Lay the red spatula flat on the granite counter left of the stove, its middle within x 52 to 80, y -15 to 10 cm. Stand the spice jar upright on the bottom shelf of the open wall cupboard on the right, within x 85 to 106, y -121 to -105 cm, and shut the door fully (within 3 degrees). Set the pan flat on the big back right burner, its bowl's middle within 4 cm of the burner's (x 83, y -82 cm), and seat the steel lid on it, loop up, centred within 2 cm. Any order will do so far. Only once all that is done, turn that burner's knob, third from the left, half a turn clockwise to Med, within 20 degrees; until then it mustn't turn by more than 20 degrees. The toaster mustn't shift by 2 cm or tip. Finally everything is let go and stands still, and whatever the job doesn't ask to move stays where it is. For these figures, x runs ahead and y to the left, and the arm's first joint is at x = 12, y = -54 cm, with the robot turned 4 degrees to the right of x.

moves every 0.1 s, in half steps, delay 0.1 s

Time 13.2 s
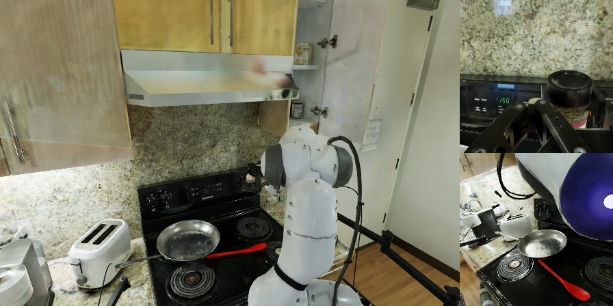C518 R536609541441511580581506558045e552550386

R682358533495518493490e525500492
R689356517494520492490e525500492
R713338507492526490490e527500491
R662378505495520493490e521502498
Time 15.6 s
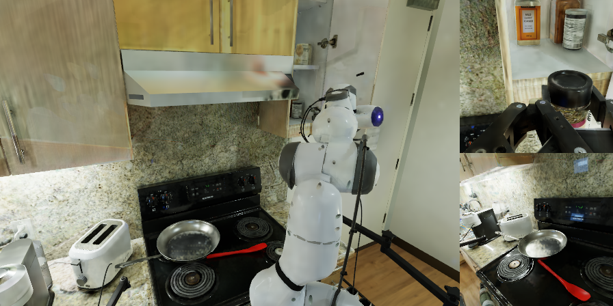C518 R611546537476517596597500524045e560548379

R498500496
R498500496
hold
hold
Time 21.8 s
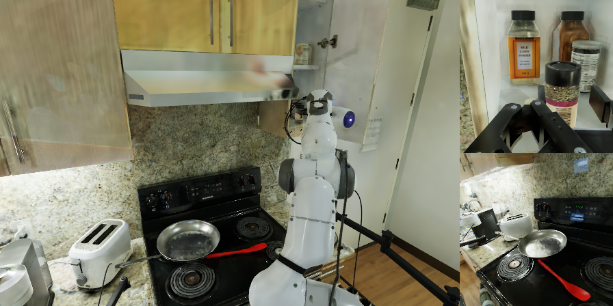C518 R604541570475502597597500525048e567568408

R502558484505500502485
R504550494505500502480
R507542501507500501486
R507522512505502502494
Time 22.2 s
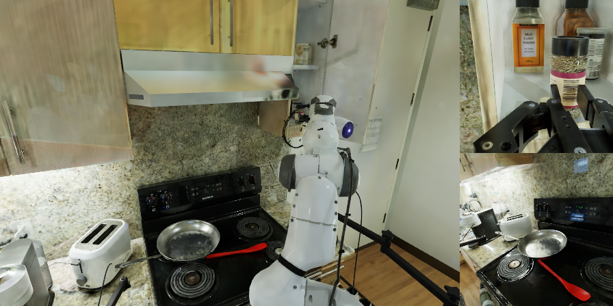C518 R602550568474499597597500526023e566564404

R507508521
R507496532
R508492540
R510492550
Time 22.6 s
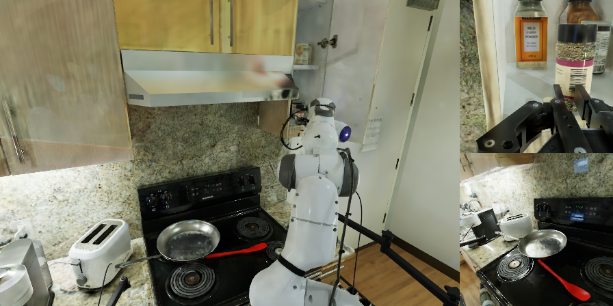C518 R600552569474499597597500526020e566564405

R512494556
R514494559
R514494559
R516494550
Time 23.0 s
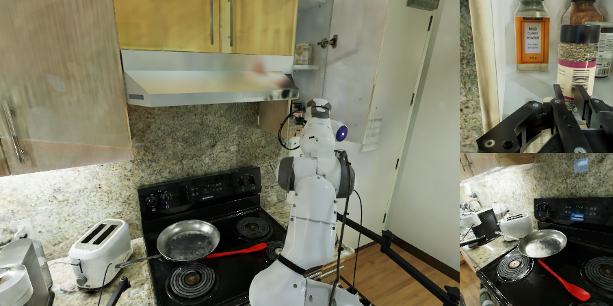C518 R599552574474498597597500526020e566568409

R516494543
R517492536
R517492532
R520492511
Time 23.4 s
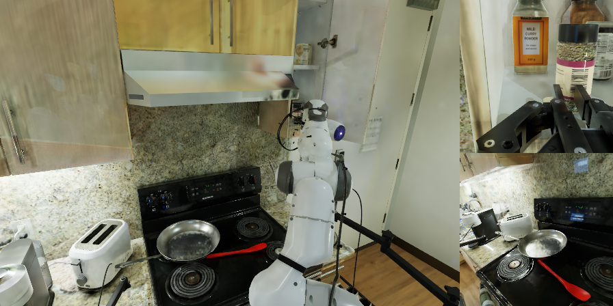C518 R599552578474498597597500526020e567572412

R523494493
R530494464
R535494438
R538494415
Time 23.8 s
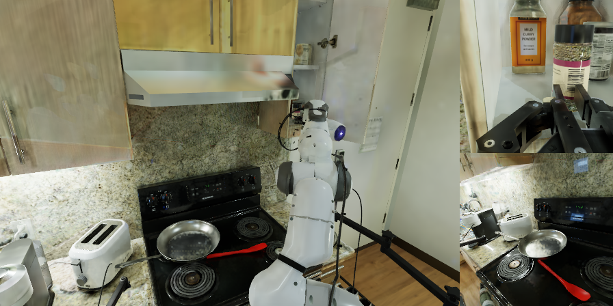C518 R601552576476497597597500524020e567570410

R535496401
R533500396
R533506396500498500500
R539512402501500502508
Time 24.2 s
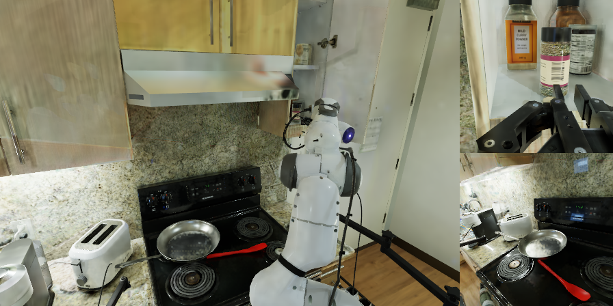C518 R606552565478497597597500522020e567562401

R545516406501502502508
R553518413501504502512
R560518419501506502506
R567518427501508502512
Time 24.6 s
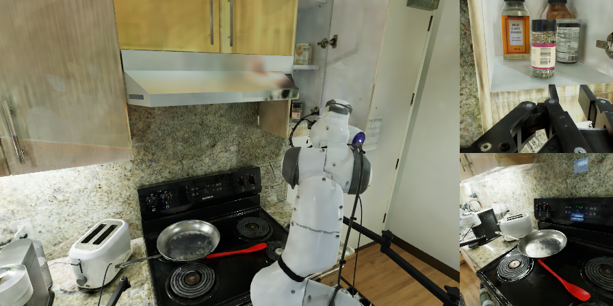C518 R613555552481499598598500519034e565554390

R572516433501508502507
R575516436503508501513
R579514439503510501507
R581514440504510500513
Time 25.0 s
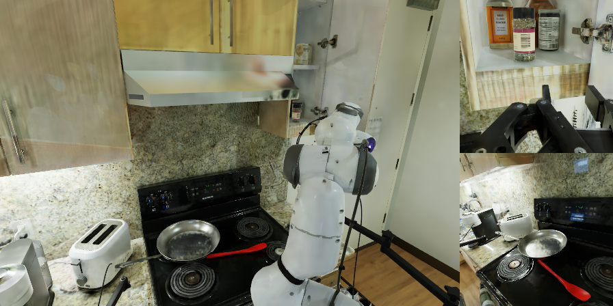C518 R622560544487500599599500513047e565551385

R580512443504510500508
R581510445504510500514
R581508445504510500508
R581508445504510500513
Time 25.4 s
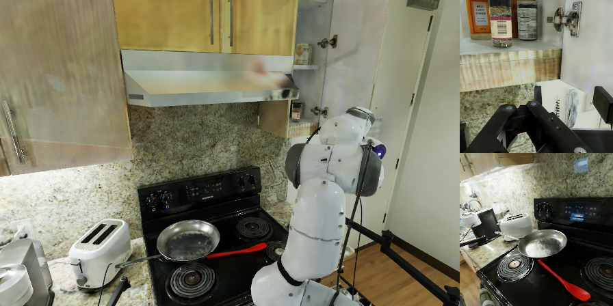C518 R632564536494501600600500506062e565550381

R581506445505510502507
R560498462505506502505
R557496466505506502507
R552494470506504500508
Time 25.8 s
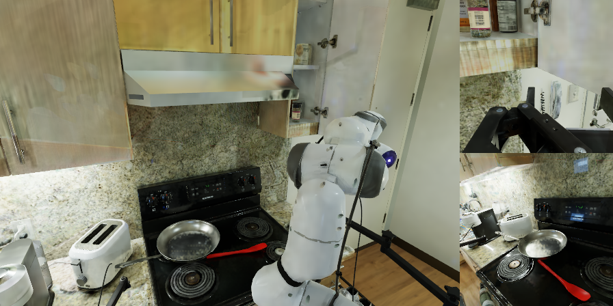C518 R642569528501502600600500499075e565549379

R552494470506504500505
R545490477506502500500
R542488481506502500508
R538486482506502500508
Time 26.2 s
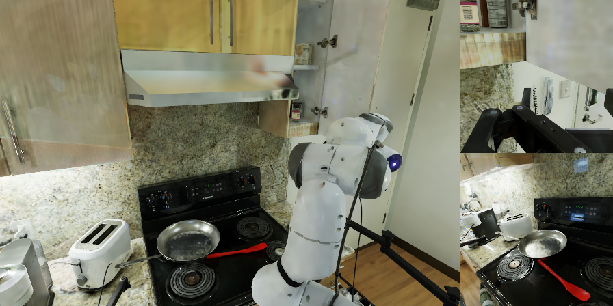C518 R647571524503503600600500497081e566549378

R537484485506502500506
R537484485506502500500
R535484486507502501500
R534484488507502501500
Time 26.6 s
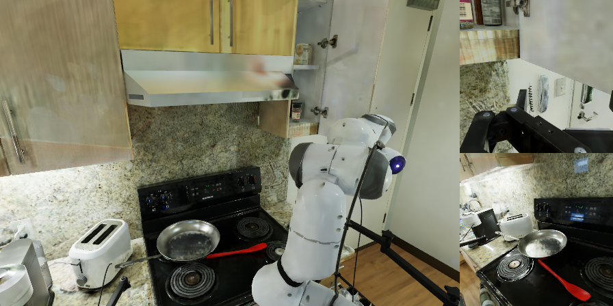C518 R650572522506503600600500494088e566549377

R534484488506502500500
R532482489506500500500
R529480492506500500500
R524478495508500499500
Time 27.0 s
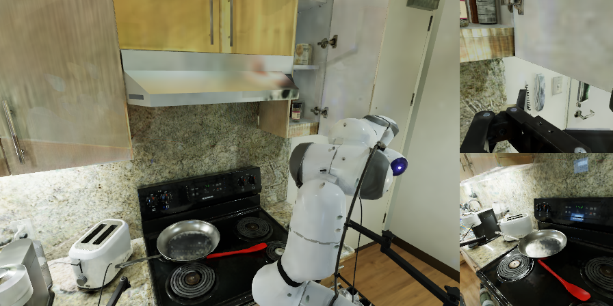C518 R652573520507504600600500493088e566549377

R521478498508498499500
R519478499506498500500
R519478499506498500500
R519478499506498500500
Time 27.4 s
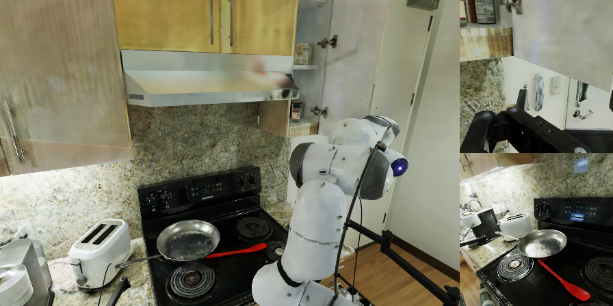C518 R652573520507503600600500493088e566549377

R519480499506498500500
R516482502
R511488506
R506494510
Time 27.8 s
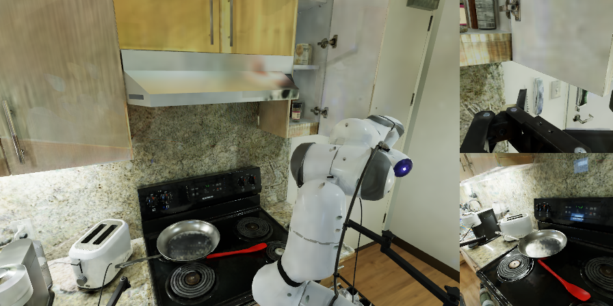C518 R654570519506501600600500494088e567549376

R505500511
R505506511
R502508510
R501506508
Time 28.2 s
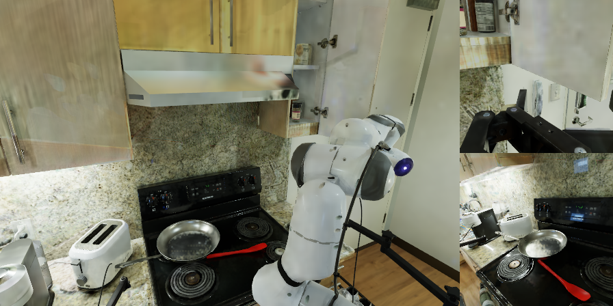C518 R655569519506500600600499494088e567549377

R500502504
hold
hold
hold
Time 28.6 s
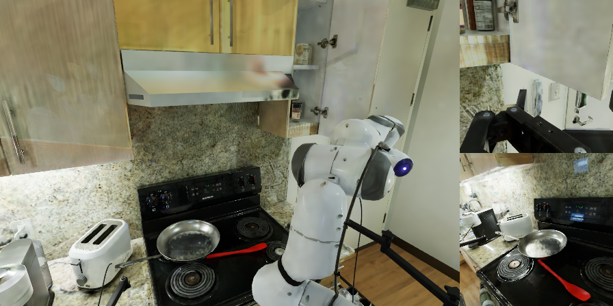C518 R655570520506500600600500494088e568549378

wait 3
R510500509
R524500521
R545502540
R564504556
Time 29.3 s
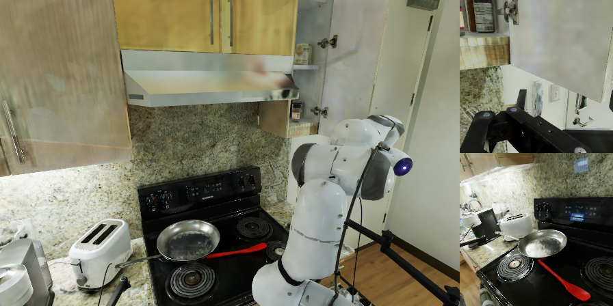C518 R655569521506499600600500494088e569550379

R574508569
R578510578
R556510583
R536508587
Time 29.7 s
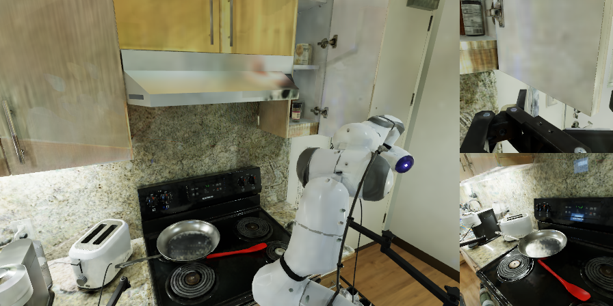C518 R663569531505499600600501495088e574556388

R505506574
R478504561
R460502529
R455498501
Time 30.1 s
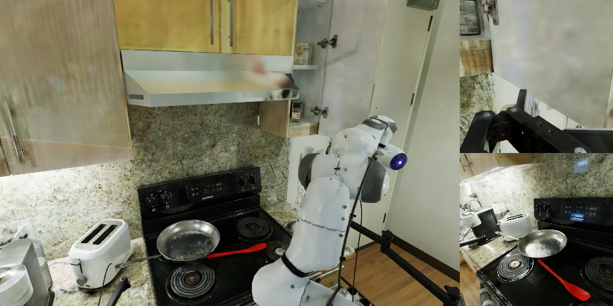C518 R662570540505499600600501495088e577560393

R440498481
R429500464
R413502452
R399504444
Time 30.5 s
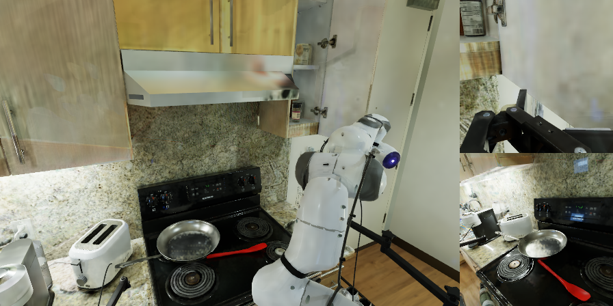C518 R656570539506499600600502494088e574558391

R388504444
R382506445
R379508448496502495500
R381510452496502495500
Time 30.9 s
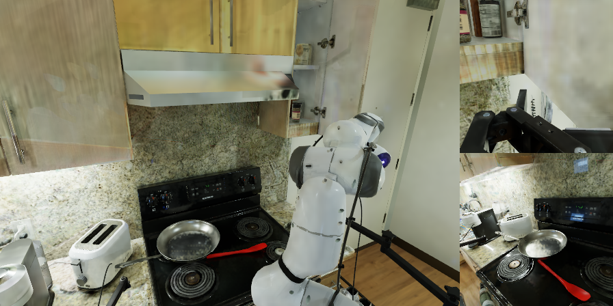C518 R645569536506498600600502494088e568552385

R383510457496502495500
R385512463496500495500
R389512472496500495500
R391512478496502495500
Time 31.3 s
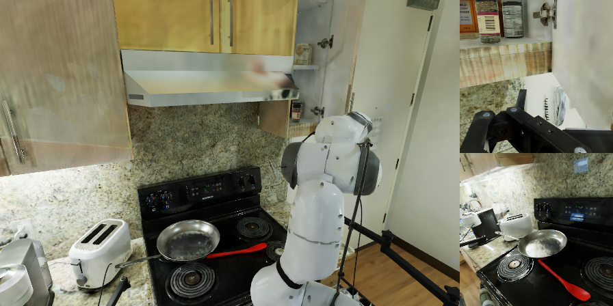C518 R629568533506498600600503494088e561548379

R394512485495502493500
R395512491495502493500
R396512500495498493500
R399512503495496493500
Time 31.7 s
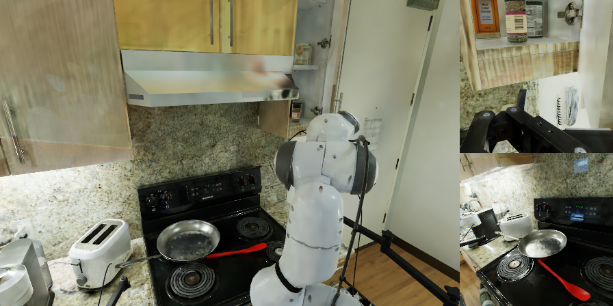C518 R612568535505498600600503495088e557546375

R402512510495494493500
R407512515495492493500
R410510524496492495500
R415508531496490495500
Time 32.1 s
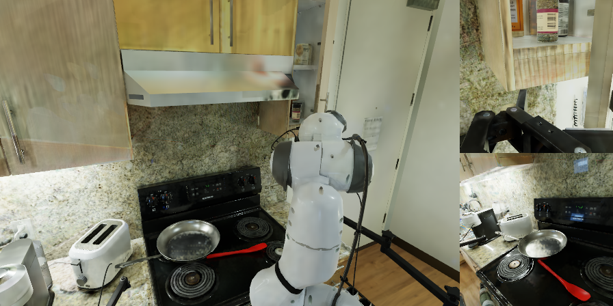C518 R600569539501499600600503499088e555546375

R425508539498492494500
R435508546497492493500
R450508551497494493500
R459510552497494493500
